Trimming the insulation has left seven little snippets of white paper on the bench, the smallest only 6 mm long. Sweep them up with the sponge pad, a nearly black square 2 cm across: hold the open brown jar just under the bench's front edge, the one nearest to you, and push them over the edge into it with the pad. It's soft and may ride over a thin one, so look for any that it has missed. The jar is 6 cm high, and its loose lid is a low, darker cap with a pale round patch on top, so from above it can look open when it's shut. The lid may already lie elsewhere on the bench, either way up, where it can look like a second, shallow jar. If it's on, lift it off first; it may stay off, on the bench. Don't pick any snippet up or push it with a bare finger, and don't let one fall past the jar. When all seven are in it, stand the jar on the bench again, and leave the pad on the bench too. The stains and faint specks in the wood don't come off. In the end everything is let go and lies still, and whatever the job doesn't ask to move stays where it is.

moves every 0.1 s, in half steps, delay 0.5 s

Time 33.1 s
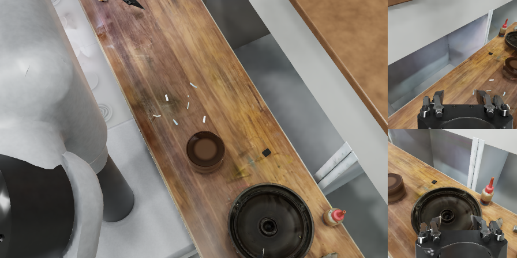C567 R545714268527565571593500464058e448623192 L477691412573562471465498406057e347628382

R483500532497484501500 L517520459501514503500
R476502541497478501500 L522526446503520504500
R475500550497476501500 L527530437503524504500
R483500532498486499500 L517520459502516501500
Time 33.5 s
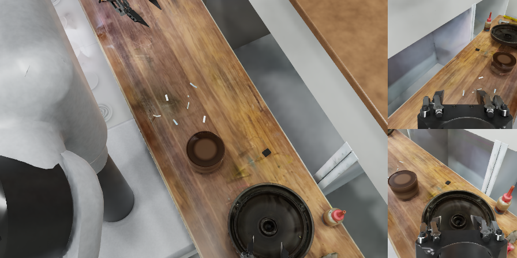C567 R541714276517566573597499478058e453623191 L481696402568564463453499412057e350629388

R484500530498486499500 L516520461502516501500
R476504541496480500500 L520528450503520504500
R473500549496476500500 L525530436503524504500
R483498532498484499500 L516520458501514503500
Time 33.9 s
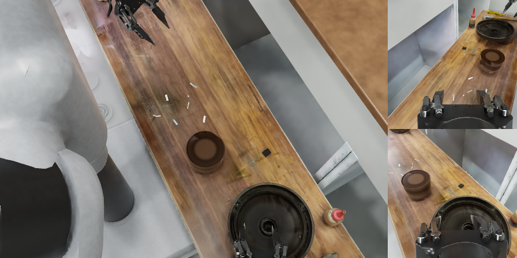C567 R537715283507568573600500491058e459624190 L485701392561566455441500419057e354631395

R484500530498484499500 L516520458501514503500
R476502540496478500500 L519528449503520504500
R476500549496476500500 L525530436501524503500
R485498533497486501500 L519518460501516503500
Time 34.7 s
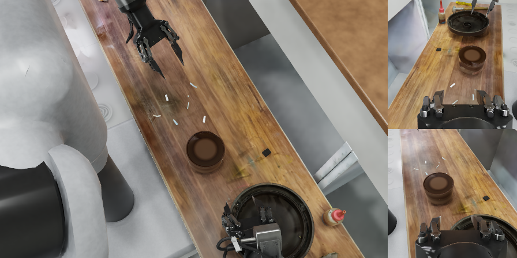C567 R528716298488572569598500518058e473628193 L492712372545570444422499437057e368639405

R487522532500490500500 L514528465499508502500
R481538535497490501500 L515542463501510503500
R478538541497490501500 L516542457499510502500
R485530528497492501500 L514534466500508500500
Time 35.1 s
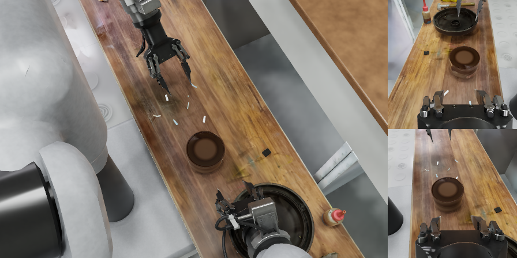C567 R523718307478573565595501530058e479633197 L496717363536571440415499447057e377646406

R491528520 L509528475
R495526513 L508526481
R494524511 L508522486
R498520508 L507518488
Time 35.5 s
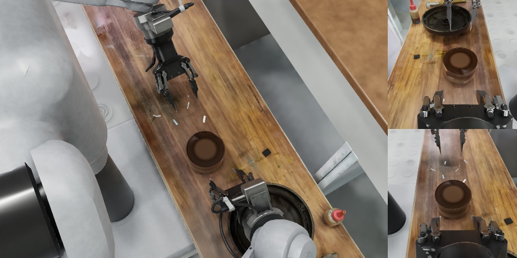C567 R519723314473574562592502539058e482640203 L499724355531572438411498453057e385651405

R498516508 L506514489
R499512506 L505512491
R499510506 L504510493
R500510504 L504510493502502501500
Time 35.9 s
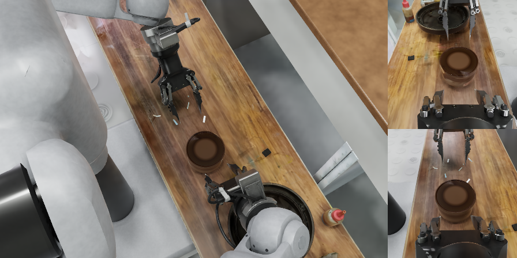C567 R517729318471574560591503541058e483644207 L501730351529572437410498456057e389655402

R500510504 L504510493
R500510504 L504508493
R500506504 L500506496
R501504503 L500502496
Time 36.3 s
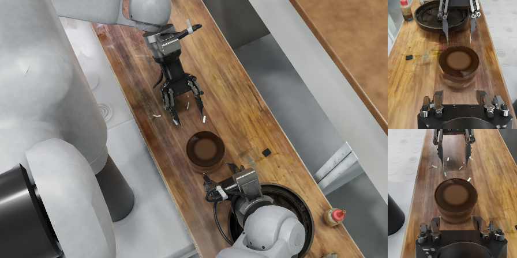C567 R516732320471574560591503541058e483646209 L502733349529572437410498456057e390656401

hold
hold
hold
hold
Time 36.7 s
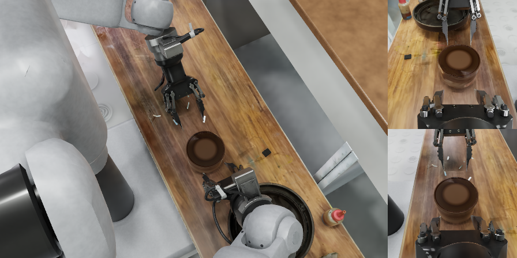C567 R516733320471574560591503541058e482647210 L502735348528573438410498457057e391657400

hold
hold
R502500501 L502500496
R504502502 L504502493
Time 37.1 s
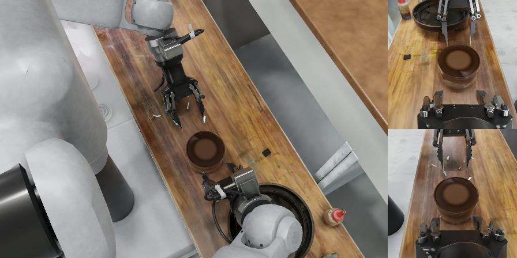C567 R516734321471574560591503541058e482647210 L502735347528573437410498457057e392657400

R503502504 L503502490
R501502503 L502502492
L502502492
R500502500 L505502491
R499502502 L506500489
L504500493
R499500502 L504500493
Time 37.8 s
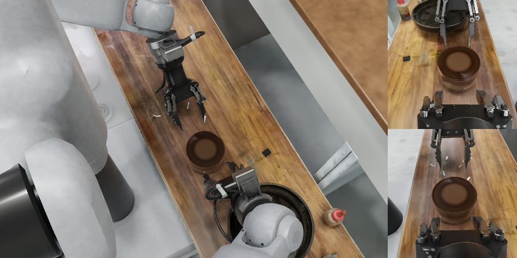C567 R516734321471574560591502541058e483647211 L503735346529573437410498457057e392658399

R499500502 L505500491
R496500503 L504500488
L504500493
L504500493
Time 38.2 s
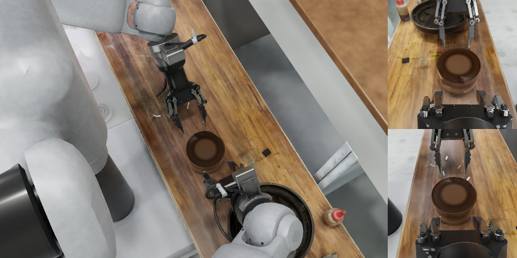C567 R516734322471574560591502541058e483648211 L504735344528573437410498457057e393658399

R498498504 L504500493
R497498505 L502500492
R496498507 L503500495
R496500507 L503500495
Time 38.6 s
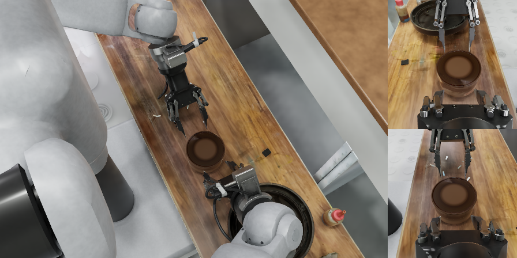C567 R516734322471575560591502541058e483648211 L504735342528573437410498457057e394659398

R498498508 L503500495
R497498510 L504500493
R500500500 L500500500
R500500500 L500500500
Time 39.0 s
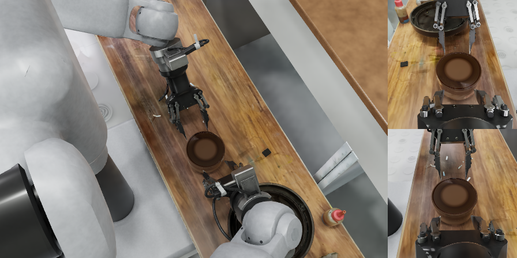C567 R516734322471575560591503541058e483648211 L505735341528573437410498457057e394660397

hold
hold
hold
R500498504 L501500498
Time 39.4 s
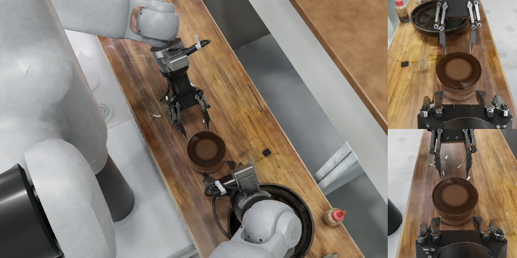C567 R516735322471575559591503541058e483648212 L506735341529573438410498457057e395660397

R501498507 L502500496
R499500506 L502498496
R497500505 L500498496
R497490505 L500488496
R497478505 L500478496
R499468506 L500470496
R497466505 L500466496
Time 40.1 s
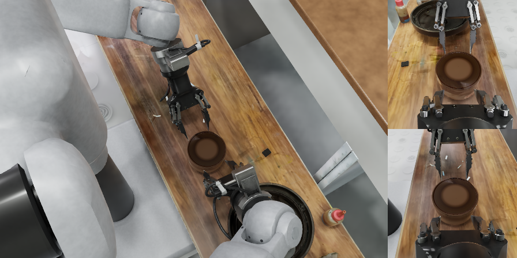C567 R516735322471575560591503541058e483648212 L506736341529573438410498457057e395660397

R497460505 L500462496
R497458505 L499458493
R497472505 L501472494
R497486505 L498488495
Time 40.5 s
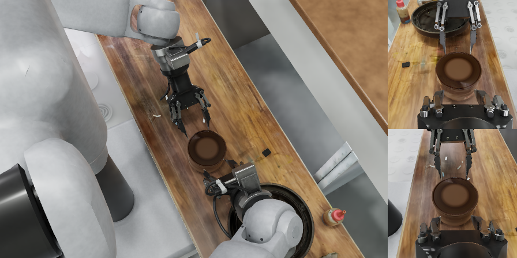C567 R516733322471575559591503540058e483648211 L506733341528573438410498456057e395660397

R495494504 L497496494
R495494504 L498496495
R495494504 L498496495
R498494504 L499496493
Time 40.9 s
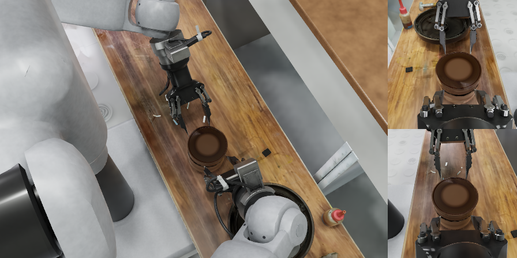C567 R517726323471575560591503540058e483646209 L506727341529573438410498456057e394659398

R498494504 L499496493
R498496504 L498496495
R513496518 L516496504
R528496533 L534494514
R545496547 L551494527
R552496551 L557494533
R540496540 L547492523
R540496540 L545492522
R546500545 L551494527
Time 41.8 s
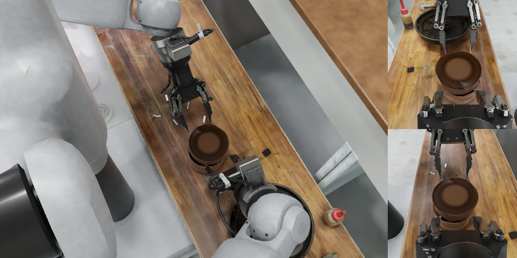C567 R518726324471575559591503541058e485647211 L508727343528573438410498456057e396659399

R540498540 L546492525
R540500540 L545494522
R546502545 L551496527
R538498539 L545494522e544492519
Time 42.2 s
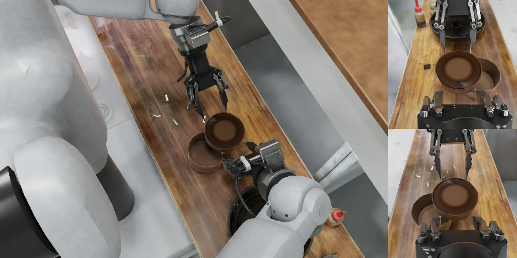C567 R528725332471575560591503541058e491651219 L517727351528574439410498456057e405660401

R534514534e536500535 L539510516e542492516
R533532536e537500545 L539530521
R527544530 L531542514
R515552519 L519548503
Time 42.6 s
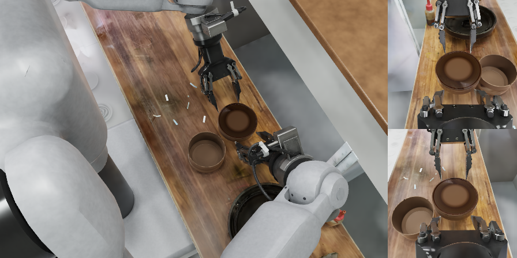C567 R537725339471575559591503541058e498654228 L527727358528574439410498456057e413661403

R501554510 L506552494
R499550506 L503548490
R498530504 L501526489
R495522504 L501520489
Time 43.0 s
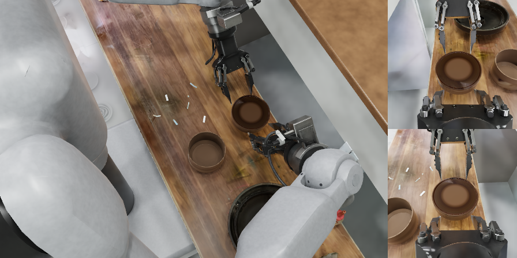C567 R545729345472575560591502541058e504655236 L535730364529573438410499456057e422660405

R499524506 L505522491
R497518505 L501518489
R497510505 L500508491
R498508508 L502506492
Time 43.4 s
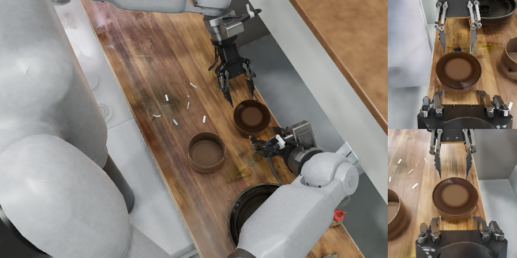C567 R547739346471575560591503541058e505657242 L536740365529573438410498456057e426661403

R499506506 L501504494
R499502502 L501500494
R505498496 L500496500
R506498492 L497496505
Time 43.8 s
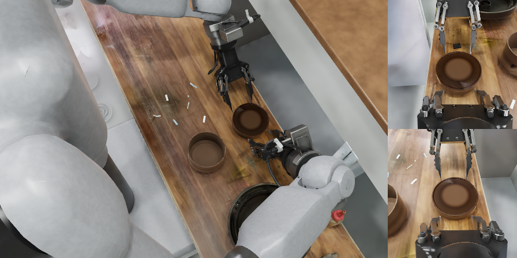C567 R547743346471575560591503541058e505657243 L536744365528573438410498456057e427661402

R506498489 L496496507
R508498489 L495496509
R510498485 L493494512
R510496485 L494494515
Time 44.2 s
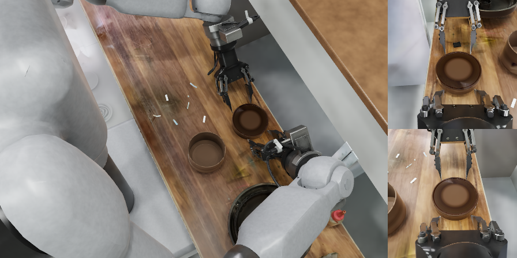C567 R547744346471575560591503541059e505657244 L536745365528573438410498456057e427661402

R510496485 L493496512
R507498488 L494498511
R505500491 L494500506
R504502493 L495500504
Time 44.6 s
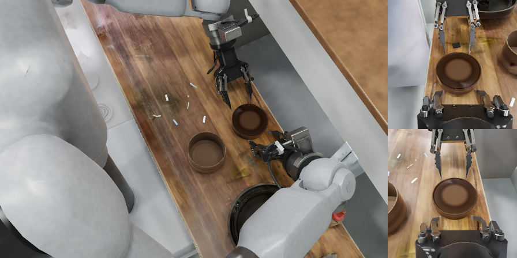C567 R547744346471574560591503541058e505657243 L536744366528573437410498457057e427661402

R504502493 L496500503
R504502493
R506502494 L498502504
R505502496 L498502504
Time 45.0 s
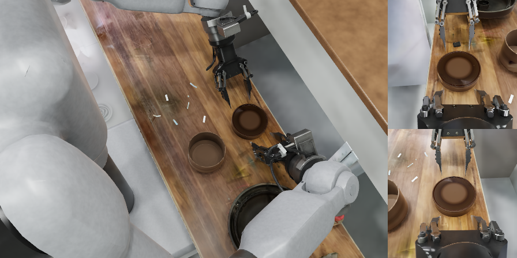C567 R548743344471574560591502541058e506657242 L535743368529573437410498457057e426661403

R502500496
hold
hold
hold
hold
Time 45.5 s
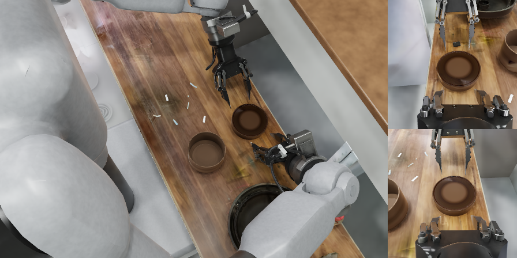C567 R548743343471574560591503541058e505657242 L535743368529573437410498457057e426660403

R500494496498508499471 L494480499502500501478
R502486492498516499471 L489458499502498501478
R499480488501526498480 L485444485501488498485
R500478487503534499495 L478442473501478498500
R493486487502536501500 L471458462499474497500
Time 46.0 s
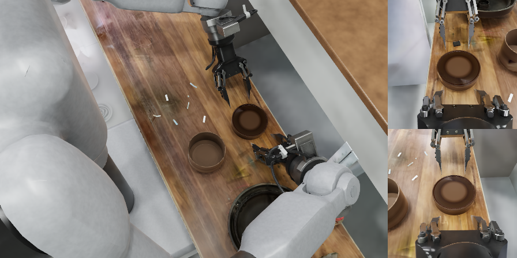C567 R548743343471574560591502541058e505657241 L535744368529573437410498457057e425660403

R493490492502538501500 L474470459499472497500
R492492494503538499500 L473482458500472500500
R492494494501538498500 L477482458500472500500
R488496496502538501500 L479480459500472500500
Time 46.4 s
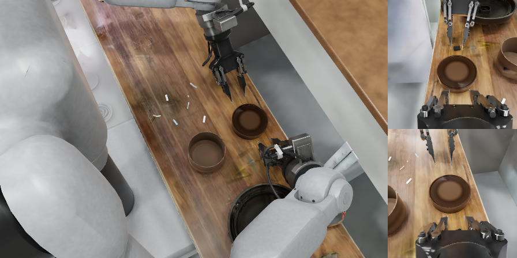C567 R549740340481575563597502526030e499657235 L532736367532574441413497450036e418660404

R490494497502536501500 L477482458500472500500
R491498495502538501500 L477482458498472499500e443512412
R492496498503538499500 L477482458498470499500e444510402
R489498494502538501500 L477484458498468499500
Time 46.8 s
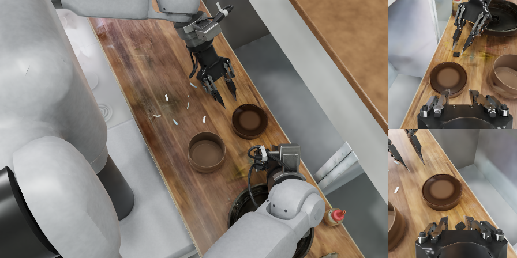C567 R549740337500576566600502497030e485659228 L527731361544574449426498433036e403662397

R494496494500536500500 L475484457500472500500
R494496499500522500500 L481490467500484500500
R496496500502516501500 L487494473498492499500
R503498495500518500500 L488500480
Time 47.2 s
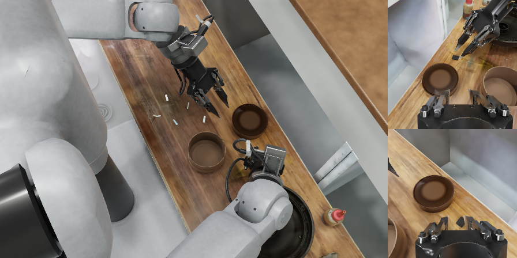C567 R548740335519575563595502469030e470662228 L522729354553575460442498419036e392664383

R496500500502514501500 L488500475500496500500
R497498501500512500500 L491500479
R499500497500512500500 L493498480498496499500
R497498501503508499500e492498498 L494498486
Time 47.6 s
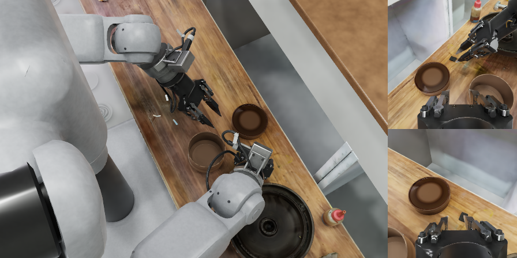C567 R546740334531576557587502450030e456664233 L518727348559575469456498410036e383664367

Re504496488 L497498489
R497500496498518499500 L500498496
R496500495500534500500 L504496497
R487498502502522501500e471500516 L504496497
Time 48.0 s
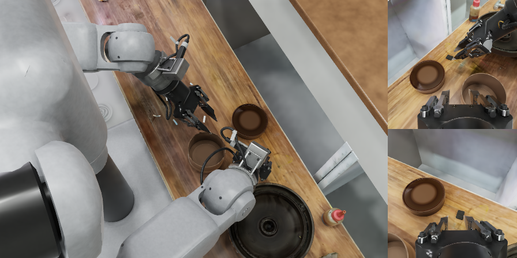C567 R546740333537576554581502441030e451664236 L515728344559575471458498409036e380663362

R497500494499518502500e490498501 L504496497
R500500491498524499500
R493498505502516501500
R494500503e498498499
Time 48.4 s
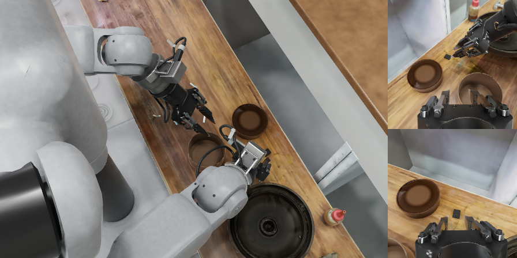C567 R546740332544575549574501432030e447664238 L514728343560575471459498409036e379662361

Re508500489
hold
R498498504
hold
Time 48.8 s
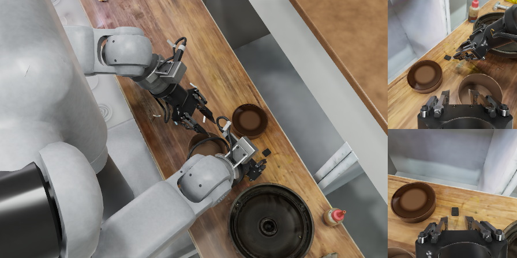C567 R545740331550576541562501422030e441664242 L515727343560575471459498409036e379662361

hold
hold
hold
hold
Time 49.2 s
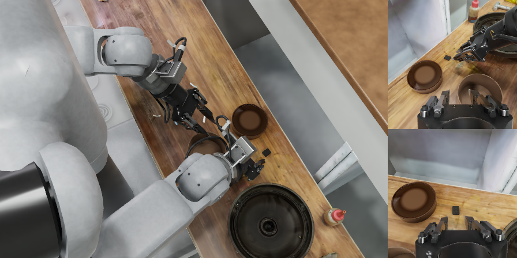C567 R545740331551576541561502421030e441664242 L515727342560575471459498409036e379662361

R505502503
R511504506
R510506507e534502480
R506508506e540500472
R509508505
R508508506
R509508505500498500500e533500486
R510508507e541500479
R512508504
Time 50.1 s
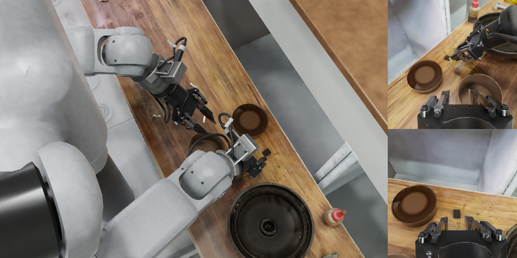C567 R547740332551576541561502421030e445665241 L515727342560575471459498409036e379662361

R508508506
R509508505
R508508506e535498485
R505512507e540496481
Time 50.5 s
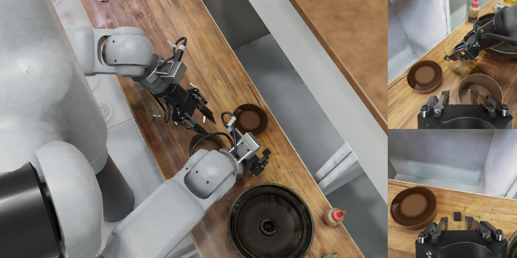C567 R548741333550576541561502421030e450665239 L515727342560575471459498409036e379662361

R507514499
R502514501
R501512498
R501510498e525496484
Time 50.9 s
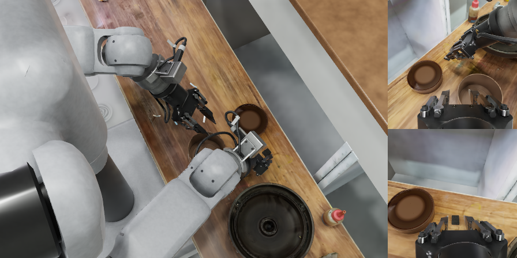C567 R550742335550576541562502421030e454666238 L515727342560575471459498409036e379662361

R500508500e530494482
R504508497
R500508500
R499508497
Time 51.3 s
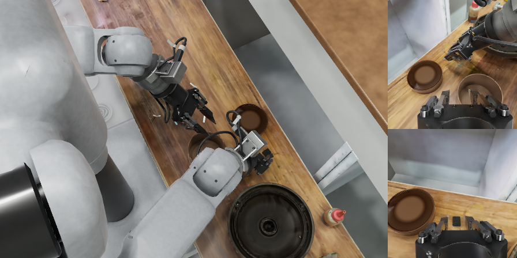C567 R551744335551576541562502421030e459665236 L515727342560575471459498409036e379662361

R501508498e520496488
R501508498e524494485
R502508496
R498508499
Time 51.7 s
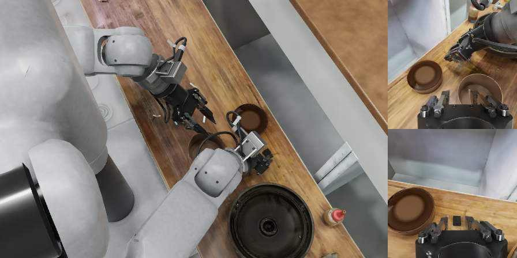C567 R551745335550576542562502421030e463665234 L515727342560575471459498409036e379662361

R501508498
R501508498e518496492
R501508498e521494491
R502508496
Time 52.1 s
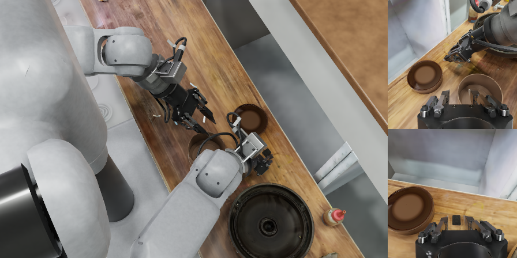C567 R551746335550576542562502421030e466664233 L515727342560575471459498409036e379662361

R501508498
R499510497
R500500500
R500500500
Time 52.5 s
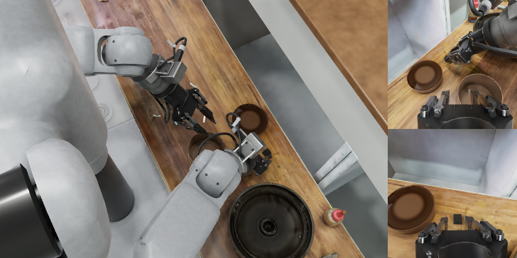C567 R551747336550576542562502421030e467664232 L515727342560575471459498409036e379662361

hold
hold
hold
R500502500
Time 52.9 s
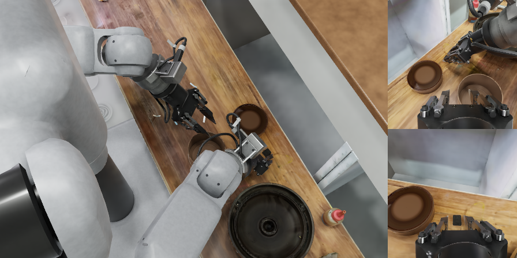C567 R552747336551575542562502421030e469664232 L515727342560575471459498409036e379662361

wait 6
R499500497503500499500 L505514498
R499496493 L511528497
R499496493 L512534495
R499496497e518492487 L509530496
Re521492486 L509524496
L505516498
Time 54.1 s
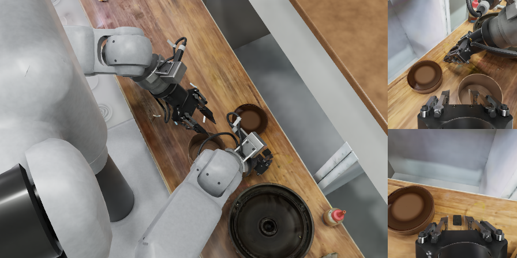C567 R552747336551575542562502421030e469664232 L515727342560575471459498409036e380662360

L504514497
L504514497
L504514497e507502517
Re522492489 L504512497e506502519
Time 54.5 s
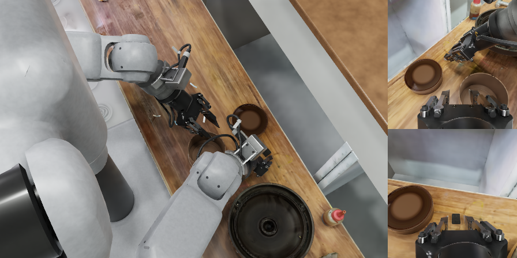C567 R551747335551575542561503421030e470663230 L517733342560575472459498409036e382664359

Re525492488 L501514498
R504498500 L502514496
L501510498
L501504498
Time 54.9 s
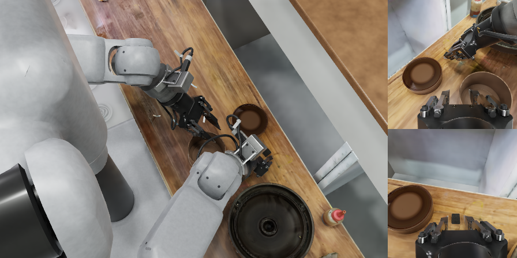C567 R551747335551575542562502421030e471662230 L519735341560575472459498409036e383664359

Le501500510
Le501500510
hold
hold
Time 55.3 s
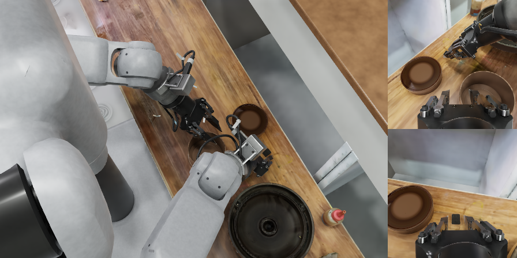C567 R551747335551575542562502422030e474662228 L519738341560575472459498409036e384665361

hold
hold
R500502500
R502502501
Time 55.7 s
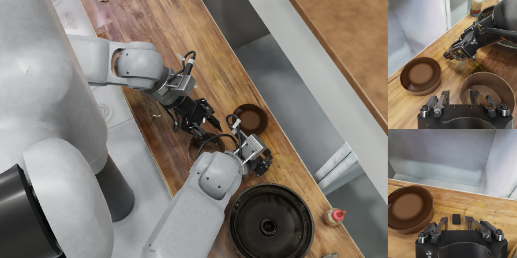C567 R551747335551575542562503422030e474661228 L520738341560575472459498409036e385665362

hold
Re511498497
Re509496496
hold
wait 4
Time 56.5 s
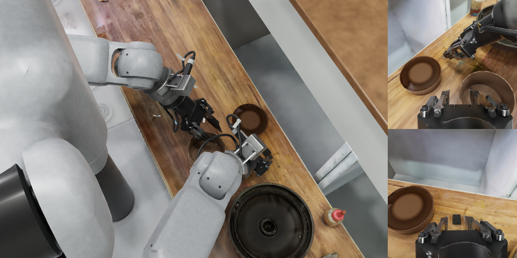C567 R551747335551575543562503421030e475661228 L519738341560575471459498409036e385665362

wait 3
R498500499
R497498496
R496498498
hold
Re509496496
Re509496496
hold
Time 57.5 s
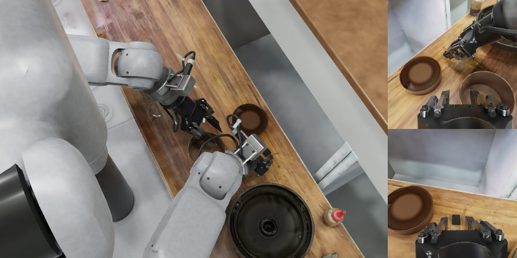C567 R552747335551575542562502421030e476661228 L519738341560575471459498409036e385665362

hold
hold
hold
hold
